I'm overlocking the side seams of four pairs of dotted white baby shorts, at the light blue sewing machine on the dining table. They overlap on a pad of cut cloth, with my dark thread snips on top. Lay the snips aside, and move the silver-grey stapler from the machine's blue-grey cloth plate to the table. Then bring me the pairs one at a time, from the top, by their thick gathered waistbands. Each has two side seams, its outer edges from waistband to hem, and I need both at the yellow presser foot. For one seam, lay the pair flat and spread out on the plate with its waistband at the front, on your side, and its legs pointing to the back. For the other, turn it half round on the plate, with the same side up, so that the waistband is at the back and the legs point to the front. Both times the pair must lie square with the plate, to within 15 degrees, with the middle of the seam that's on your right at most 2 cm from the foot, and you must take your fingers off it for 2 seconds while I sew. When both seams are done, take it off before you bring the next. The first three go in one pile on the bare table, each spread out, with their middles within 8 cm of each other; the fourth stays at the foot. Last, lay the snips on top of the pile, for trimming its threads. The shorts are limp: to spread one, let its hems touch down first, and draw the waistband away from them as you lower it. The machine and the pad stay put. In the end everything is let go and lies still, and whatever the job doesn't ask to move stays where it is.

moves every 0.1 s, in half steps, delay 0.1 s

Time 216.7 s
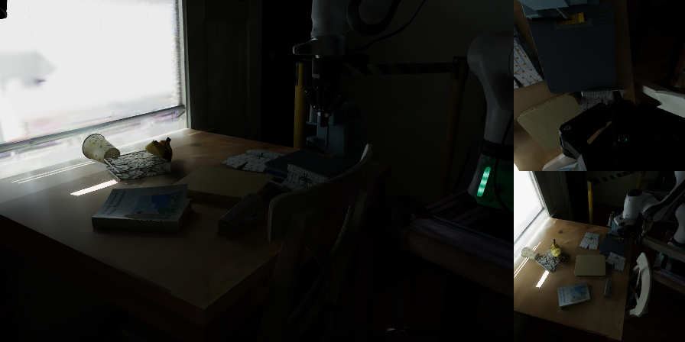C519 R546567532500600497568498427000e647440517

R500494500
R500494500
R502494499
R502496499
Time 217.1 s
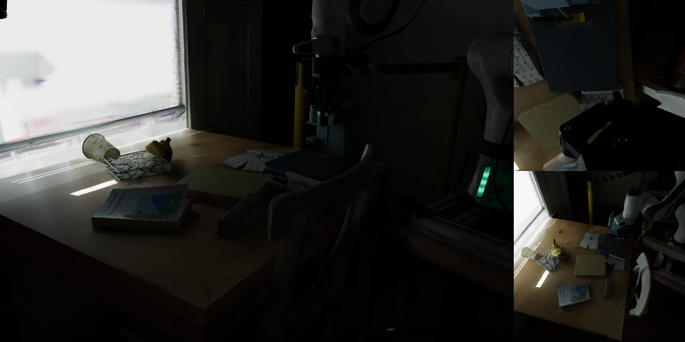C519 R545567532499600497569498427000e647440518

hold
hold
hold
hold
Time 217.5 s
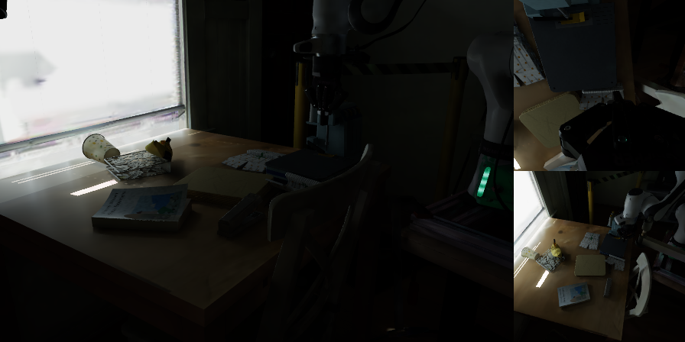C519 R546566532499600497568499427000e648440518

hold
hold
hold
hold
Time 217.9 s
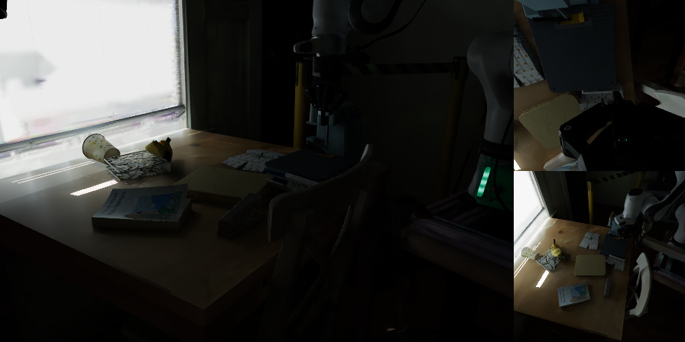C519 R546566531499600497568498427000e648440518

hold
hold
hold
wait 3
R499504498502508499536
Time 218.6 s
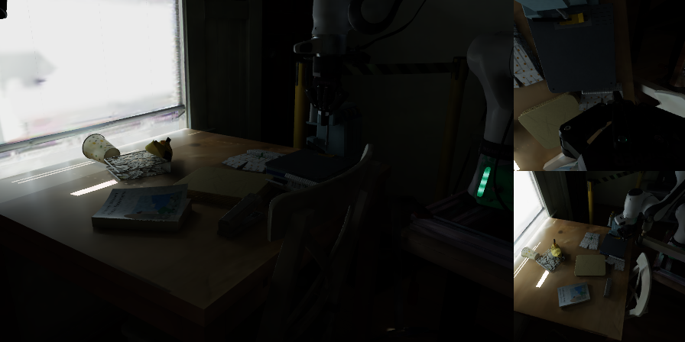C519 R546566531499600497568498427000e648440518

R498510494502518499536
R497518488503532497532
R497528482503542497523
R498536479505548496514
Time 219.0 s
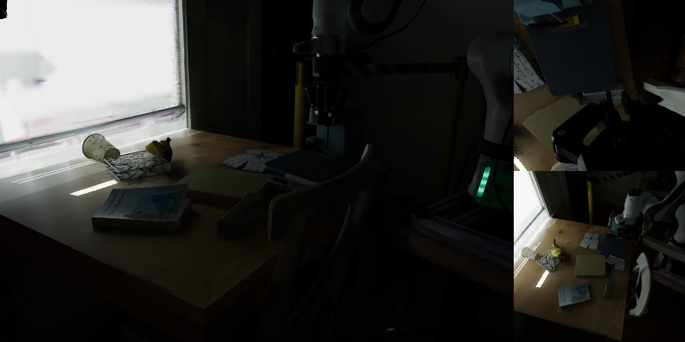C519 R546567531499600497560498420027e648440518

R497542477503552497505
R494544476503554497500
R491546478502556499500
R490546480502556499500
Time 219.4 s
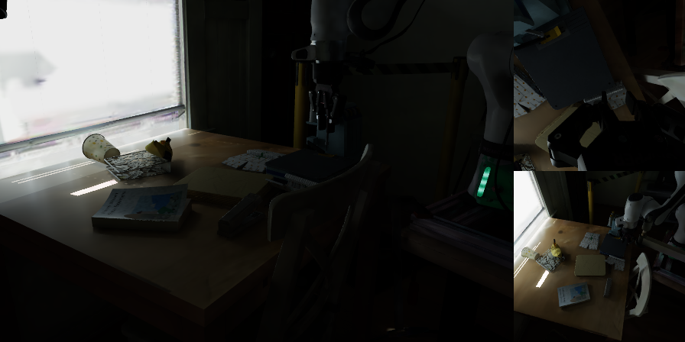C519 R546570527503600499539498408036e644440515

R490546480502558499500
R490546480501558497500
R490546480501558497500
R490546480501556497500
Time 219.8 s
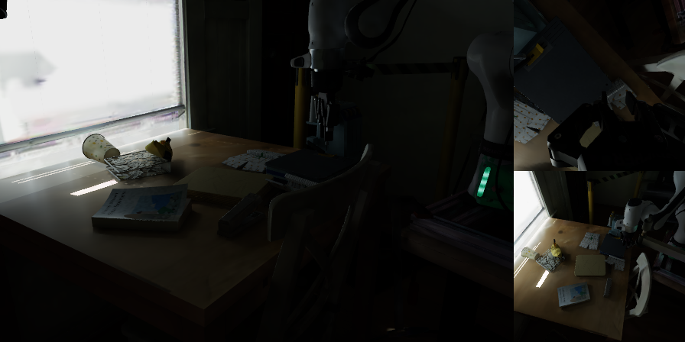C519 R546575524505600498512498401036e640440512

R489546483502556499500
R487546484502556499500
R487546484502558499500
R486546482501558497500
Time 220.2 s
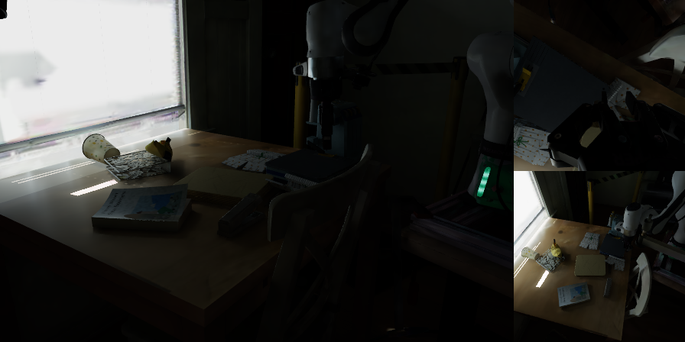C519 R546579521507600497484498401036e635441509

R486544482501558497500
R484544483501556497500
R485542485501554497500
R485536489502540499500
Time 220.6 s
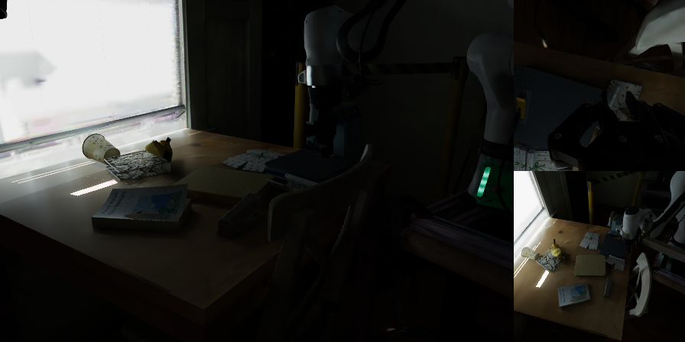C519 R546583517508599494457498410036e630442505

R486534493502536499500
R486532493503534501500
R486532493501534502500
R487528495501528502500
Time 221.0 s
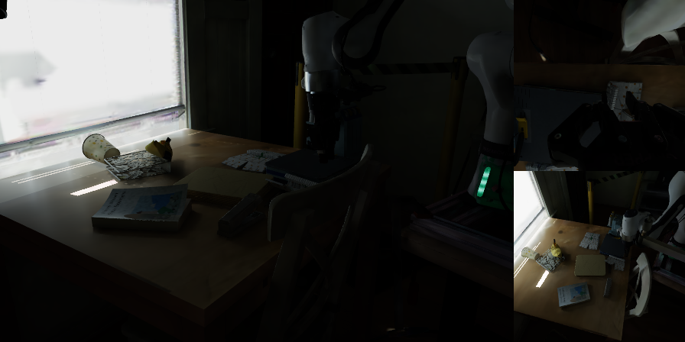C519 R546586515509599493442499419036e627442503

R487528495500528500500
R488530496500530500500
R488526498501524502500
R490522502503516501500
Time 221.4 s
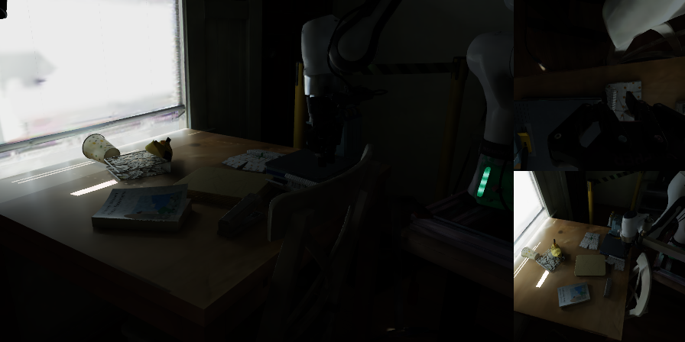C519 R546588513509599490432499427036e625443502

R489518505503508503500
R489516505502506504500
R489514505502504504500
R491514504
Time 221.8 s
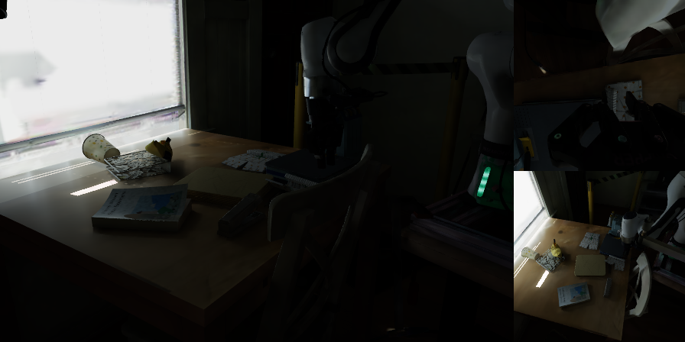C519 R545589513509599490429500429036e624444501

R493514505
R495512504
R497508503
R499502503
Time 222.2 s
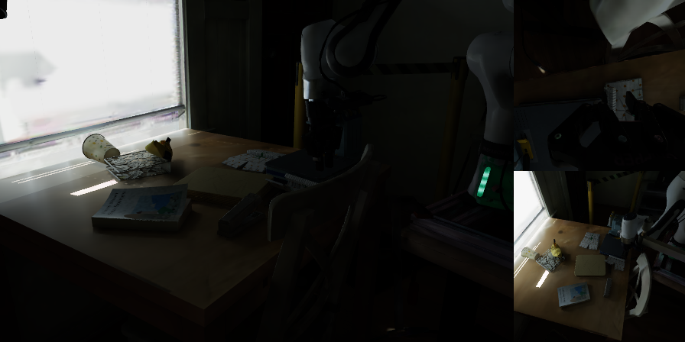C519 R545591513508599491428500431036e622444500

hold
R501496502
R501496502
R503496501
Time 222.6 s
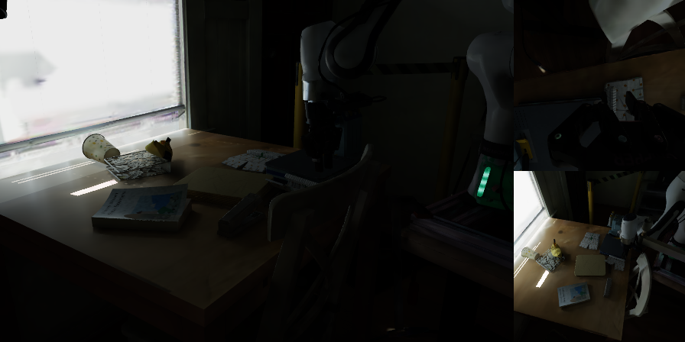C519 R544591514508599492428500431036e621444499

R502496499
R501496497
R503496497
R503496497
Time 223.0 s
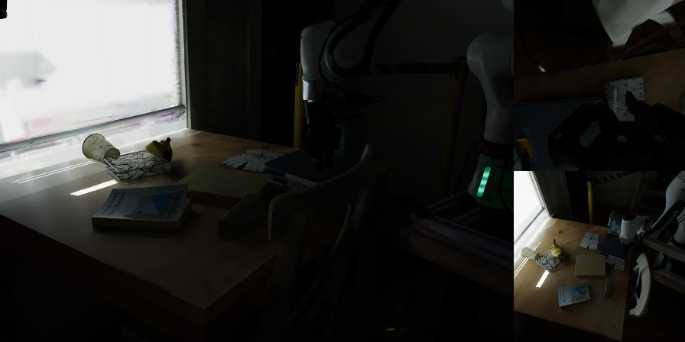C519 R544591514508599492428500430036e621444499

R503496497
R503496497
R503496497
R503496497
R504498498
R504500498
R506500500
R506502498
R506500498
hold
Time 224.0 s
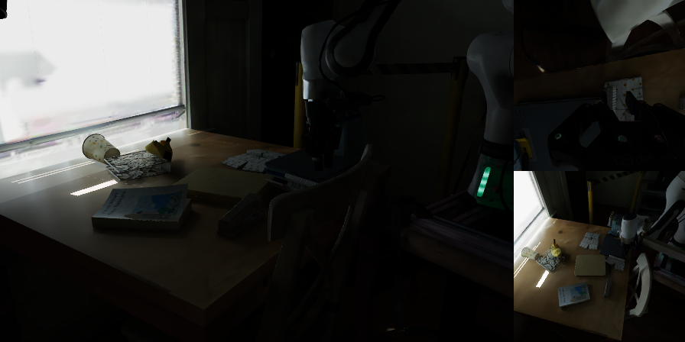C519 R544591514507599491428499430036e622444500

hold
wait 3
R498504501507500495491
R497506499514498492491
R493512499524496486494
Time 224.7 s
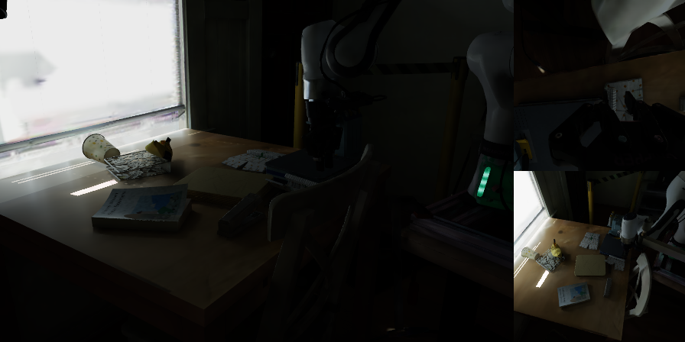C519 R545591514508599491429500430030e622444500

R488518496534494482500
R481524495541494479500
R478530498545494477500
R476528506537496480500
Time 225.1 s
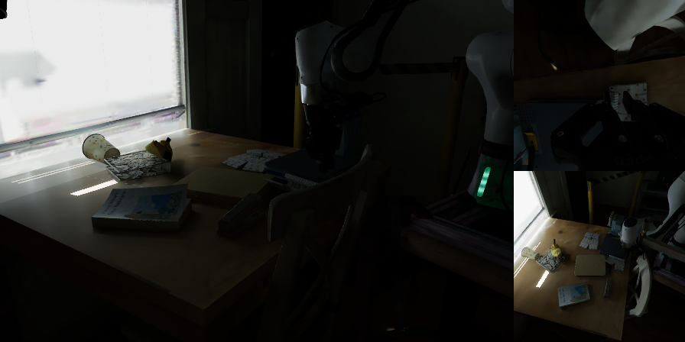C519 R546591512516599503431513428027e620445497

R476528510538498482500
R475528513538498482500
R475524513535498485500
R474522511533496486500
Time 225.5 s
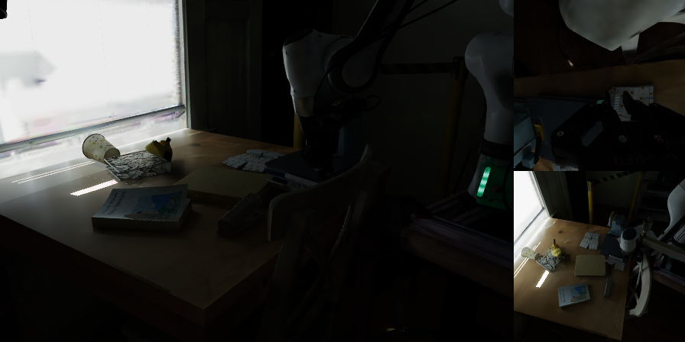C519 R545594511525595517435529430027e615449490

R475520508531496487500
R478516509525498492500
R480514508519498494500
R482510510514498498500
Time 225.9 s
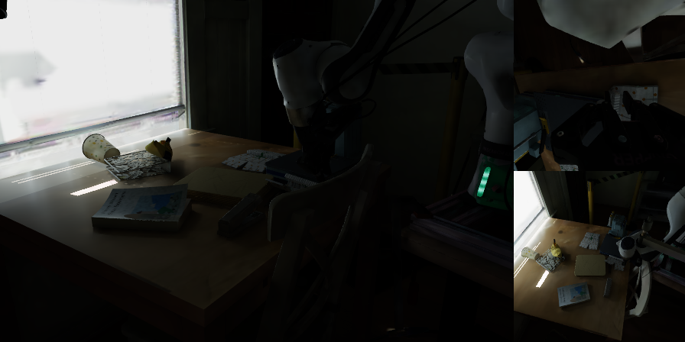C519 R544596511530592526437540433027e610452484

R484508509513498499500
R485506506511500500500
R485504506511500500500
R487506505508498499500
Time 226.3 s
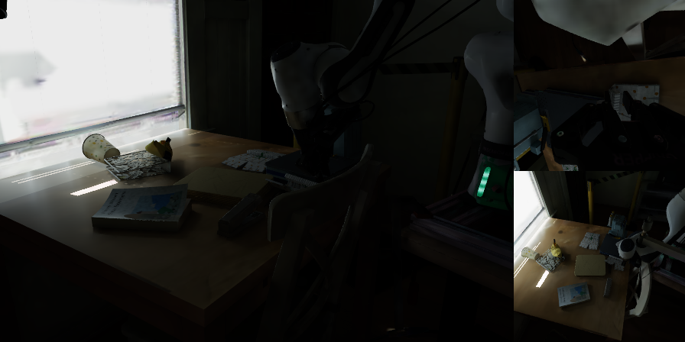C519 R544596511530591529438542434027e609453483

R491506504506498500500
R495504504
R498500505
hold
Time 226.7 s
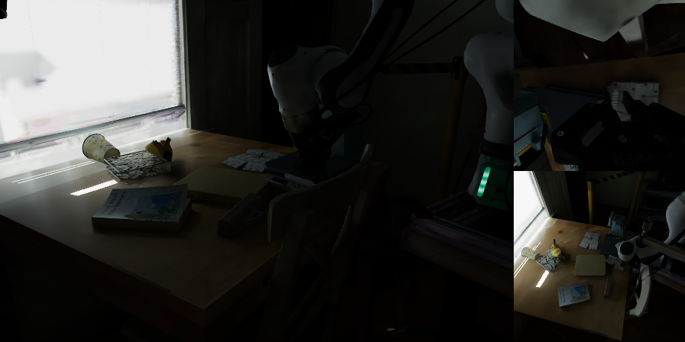C519 R542597512531590532438544435027e608455480

R501496502
R502496499
R503498497
R503498497
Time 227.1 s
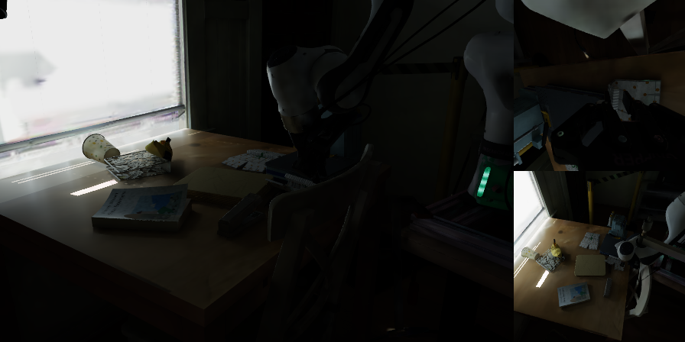C519 R542597512530590532438544435027e607455480

R503498497
R503498497
R503498497
R503498497
R503498497
R503498497
R503498497
R505498496
R505500496
R506500498
hold
Re497494529
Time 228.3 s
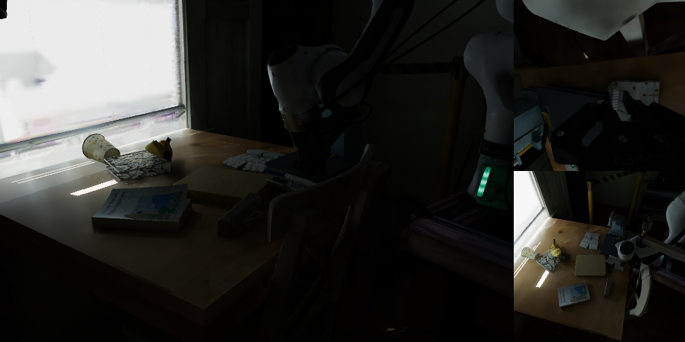C519 R542597512530590532438544435027e608455481

Re492490560
hold
R496496506
R496494506
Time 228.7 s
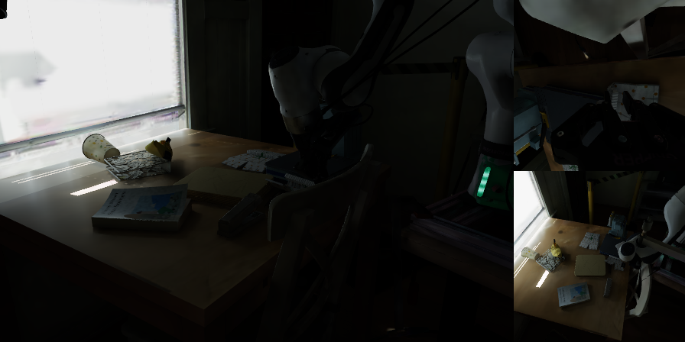C519 R543597512530590532439544434027e607454486

hold
R500504494
R500508496
R500508500
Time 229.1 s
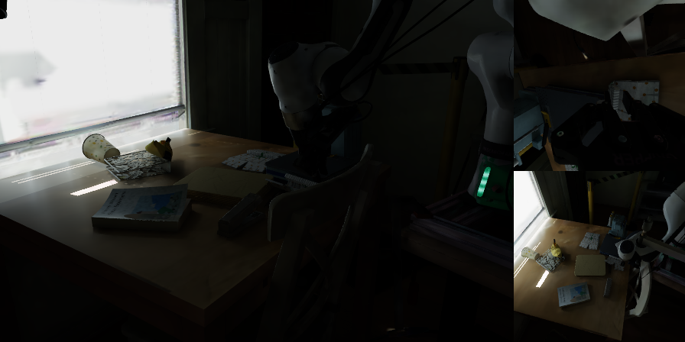C519 R542596512530590531438543435027e608453488

R500506504
R499506507
R498506505
R499506503
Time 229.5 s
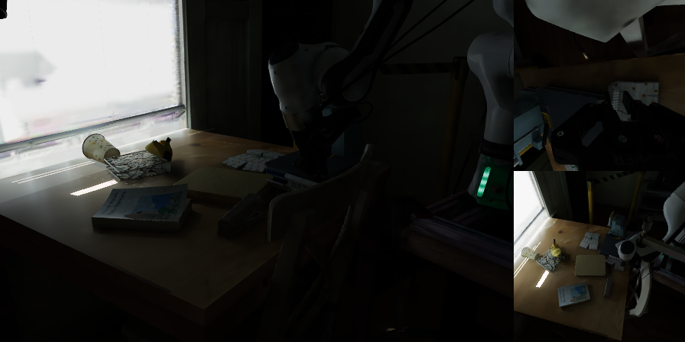C519 R542596512530590531438544435027e608453488

R498506501
R497504499
R496502500
R495500498
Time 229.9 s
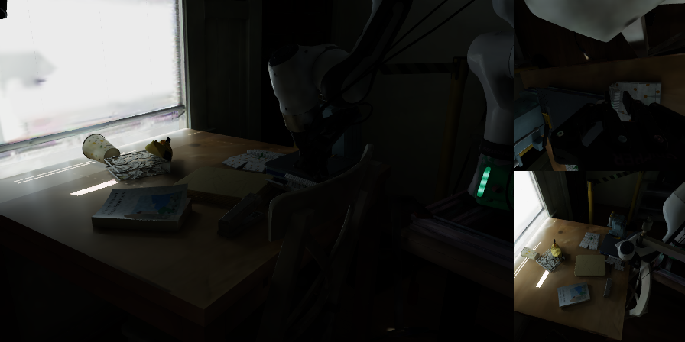C519 R543597512531590532438544435027e607453488

R493500499
R495500498
R496500500
hold
hold
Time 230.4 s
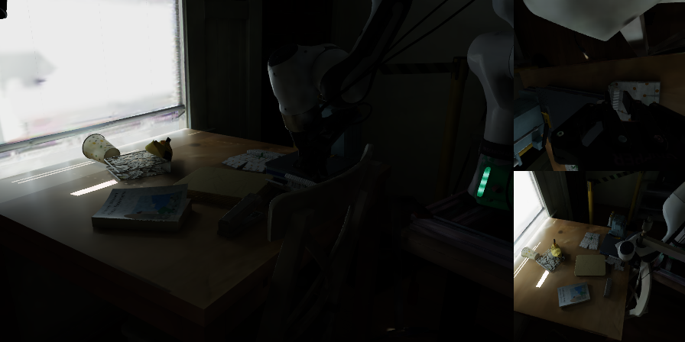C519 R542597512531590532438544435027e607453488

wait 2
R501506502
R503512503
R503512503
R502516506
R502518506
R500518504
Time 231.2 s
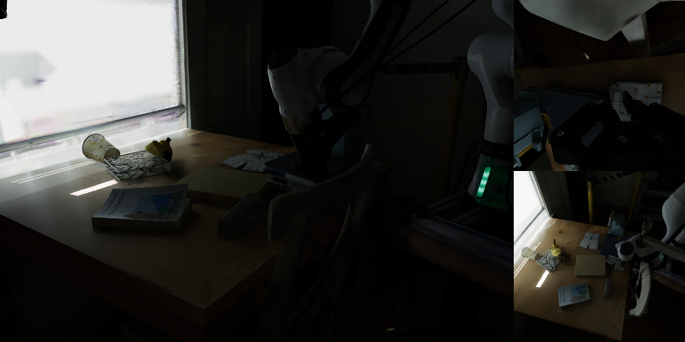C519 R543598512531589532438545435027e606454488

R502518506
R503520507
R503518507
R503518507
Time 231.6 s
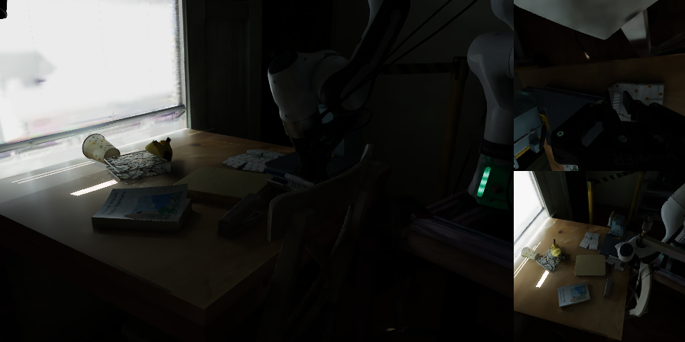C519 R543600513531589533439545435027e605455487

R506520508
R506518508
R506518508
R508520508
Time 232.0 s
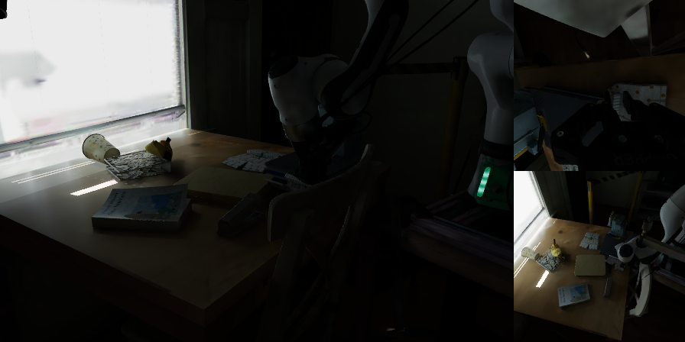C519 R543602514531589533439546435027e604456486

R507518506
R506514504
R505508502
R504506500
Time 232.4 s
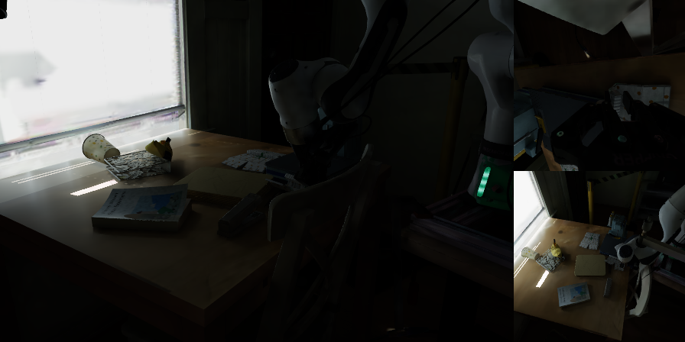C519 R543604515531589534439546436027e603457486

R504504500
R506504500
R506502498
R505498496
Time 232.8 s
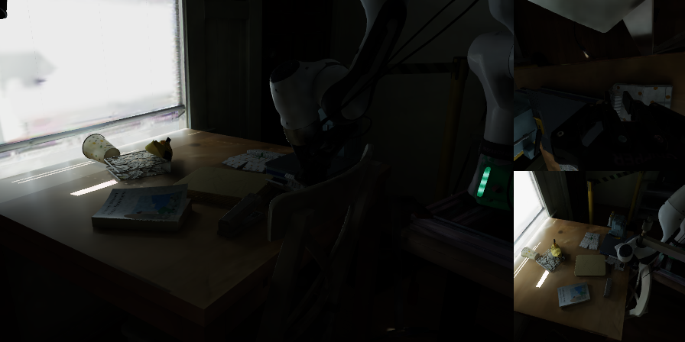C519 R544605515531589533439545435027e602457486

R502496495
R502496495
R500494496
R501494497
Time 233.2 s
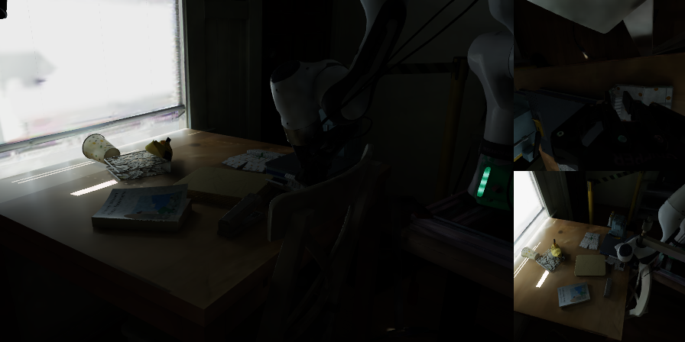C519 R544605515531590532438544435027e602457487

R501494497
R502496499
hold
hold
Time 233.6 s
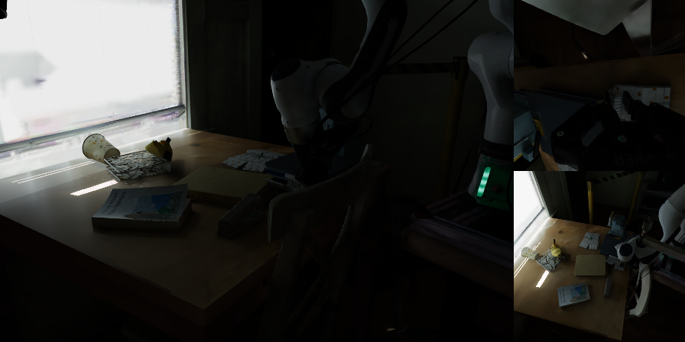C519 R544605515530590532438544435027e603456487

hold
hold
hold
R501500502500500500473
R501500502500500500473
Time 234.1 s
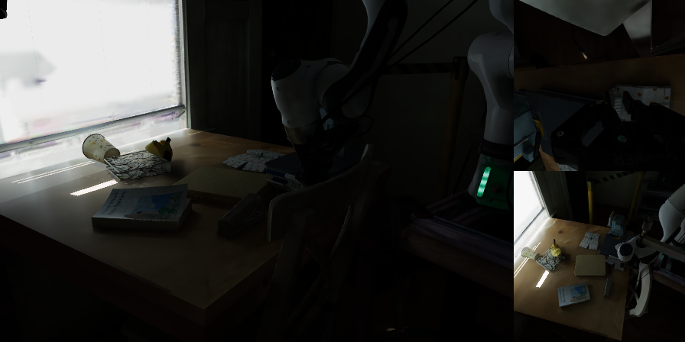C519 R544605515530590531438544435025e603456487

R500500500500500500477
R500500500500500500484
R500502500502500499484
R500502500502500499484
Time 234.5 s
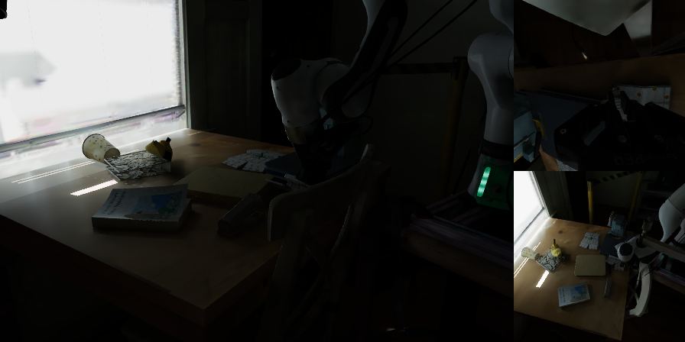C519 R544604515530590531438543435017e603456487

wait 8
R493482494
R488464488500500500490
R480436478494500507490
R473412472488500512490
R472390468477502523490
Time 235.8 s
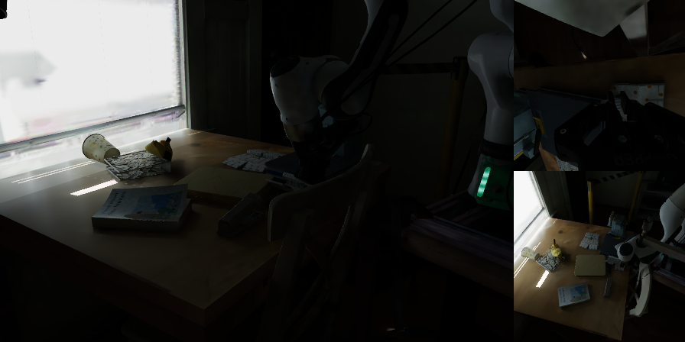C519 R542602513529591531438542434017e605455488

R476376469468500528490
R489366474463496531490
R498362484459494532490
R508364494461488531490
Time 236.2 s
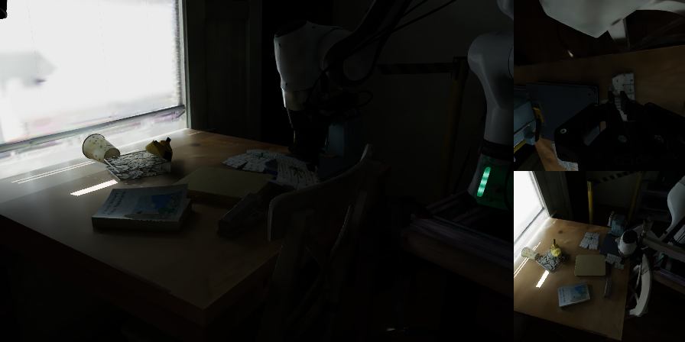C519 R537586508518596520434527430016e617447495

R516366502464482528490
R521382504469480524490
R524396505474480520490
R522432502481486512490
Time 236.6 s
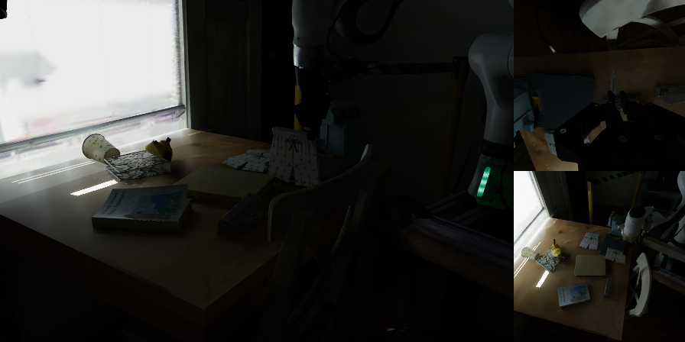C519 R536568509505600507438508422016e635441505

R522462500488492507490
R516486498493496503490
R511498500
R507500501
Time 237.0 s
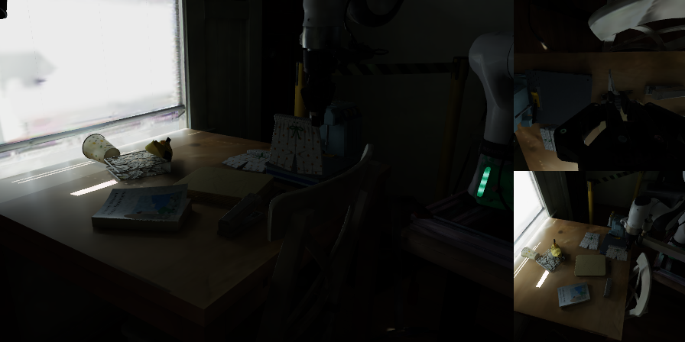C519 R538561509500600502441501419016e644439510

R503498503
R502496504
R501496502
hold
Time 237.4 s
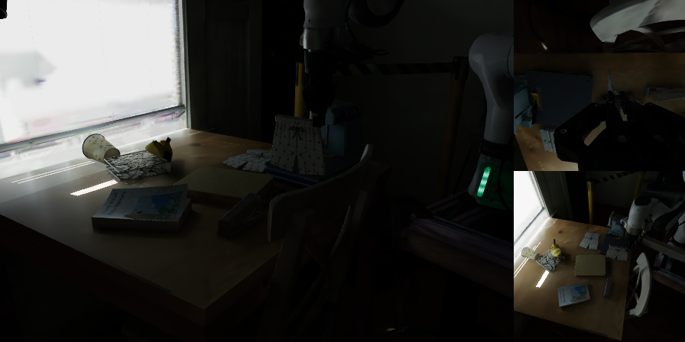C519 R539561509500600501442501419016e644439510

hold
hold
hold
hold
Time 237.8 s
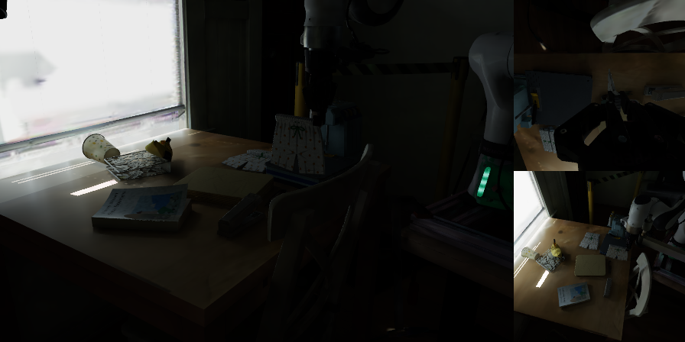C519 R539561509500600500442500419016e645439510

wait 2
R503500503500492500490
R508500508500482500490
R515500515500468500490
R522498521500458500490
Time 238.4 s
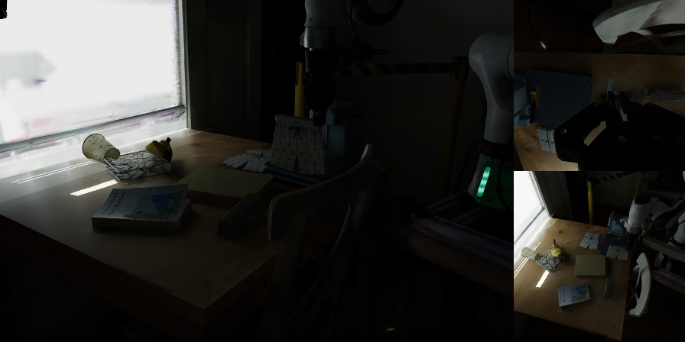C519 R540561510500600500446500416016e645439511

R527498523500450500490
R529496527502446499490
R531494528503444501490
R531494528503442501490
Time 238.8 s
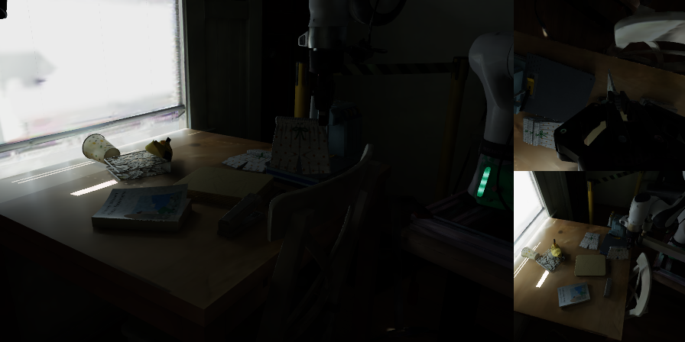C519 R543561513500600498467499406016e648439513

R533494527503442501490
R533494527503442501490
R533494527504442500490
R532494526504442500490
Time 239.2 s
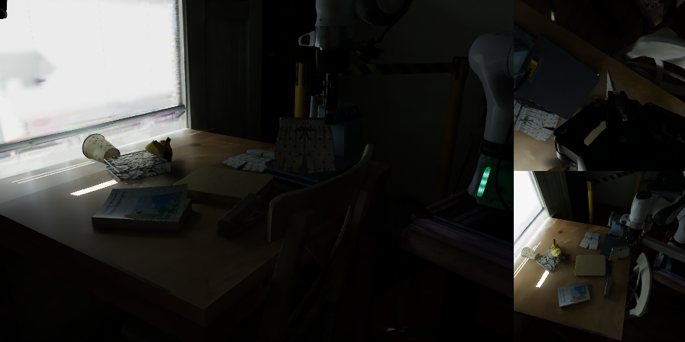C519 R547561516500600498495498400016e653440516

R532494526504442498490
R532494526502442499490
R530492526502444499490
R531492528503444501490
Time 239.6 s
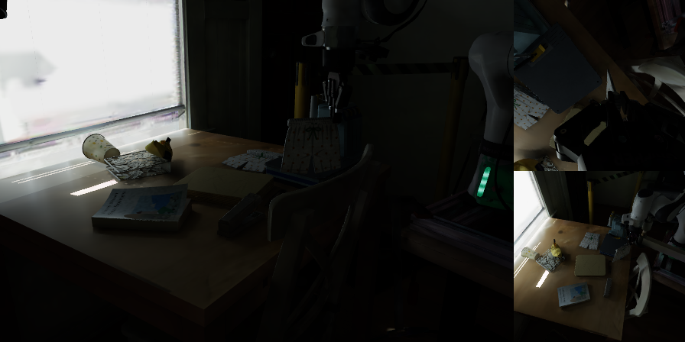C519 R551561520500600498524498403016e657441519

R529492529503442501490
R529492527503442501490
R531492528503442501490
R531492528504444500490
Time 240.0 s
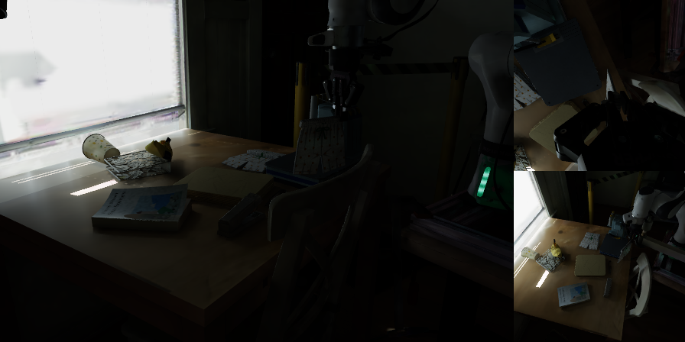C519 R555561523501600498550498413016e662442522

R541498546503450501490
R551504559503456501490
R545506557503470501490
R520510568503480503490
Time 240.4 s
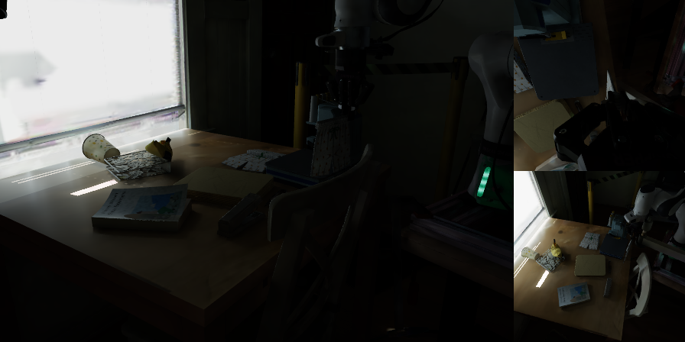C519 R561562529501600498570498428016e668444526

R493516577503486503490
R461520583505490502490
R435524588507494501490
R430522577509498501490
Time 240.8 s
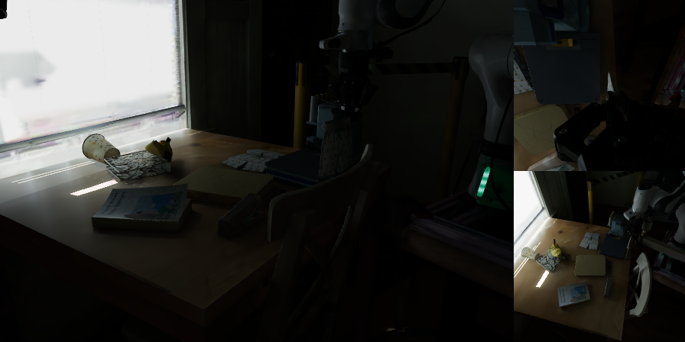C519 R563564537500600495575497434016e669445528

R420530574510498498490
R416536574512500497490
R422536572513500499490
R424548577516500498490
